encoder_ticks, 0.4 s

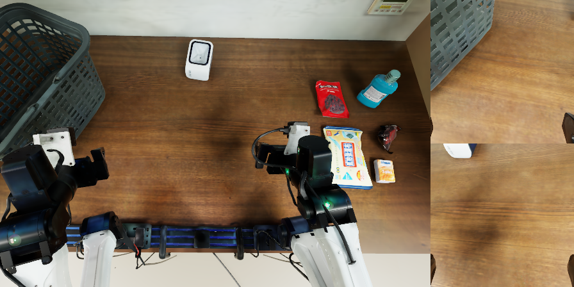R joints 10 33 33 -39 -6 15, 228 -189 185, 74 24 -63, 10 -96 -25, 95. L joints 15 29 53 -66 4 3, 167 280 256, 73 14 -67, 19 -98 1, 96. Camera -29 -26 843, 37 -1 -93, 1 -100 1
2160,2429,2421,1607,1979,2222,95,2219,2374,2648,1299,2089,2081,96

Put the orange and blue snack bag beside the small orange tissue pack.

2233,2370,2384,1632,2034,2283,96,2219,2374,2648,1299,2089,2081,96
